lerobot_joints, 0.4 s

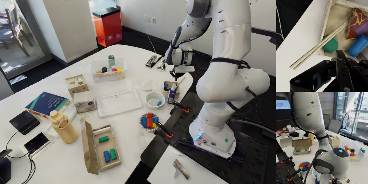R joints -41 36 -6 -131 10 168 -9, 337 -389 122, 0 -2 -100, 74 67 -2, 0. Camera 34 516 904, 42 -55 -72, -80 -61 0
{"j1.pos": -41.0, "j2.pos": 36.0, "j3.pos": -6.1, "j4.pos": -130.7, "j5.pos": 10.0, "j6.pos": 168.3, "j7.pos": -9.0, "grip.pos": 0}

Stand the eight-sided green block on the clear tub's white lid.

{"j1.pos": -43.6, "j2.pos": 37.6, "j3.pos": -5.0, "j4.pos": -128.0, "j5.pos": 9.8, "j6.pos": 166.2, "j7.pos": -10.9, "grip.pos": 0}
